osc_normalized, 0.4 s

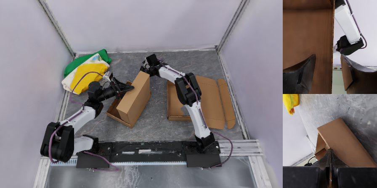R 422 73 72, 9 79 -60, -8 -60 -80, 0. L 269 78 241, 46 -88 -8, 0 -8 100, 47. Camera -163 -2 982, 48 3 -88, -1 -100 -4

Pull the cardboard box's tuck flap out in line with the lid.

[0.000, 0.000, 0.000, 0.000, 0.000, 0.000, 1.00, -0.007, 0.001, -0.014, 0.012, 0.008, -0.007, 0.92]
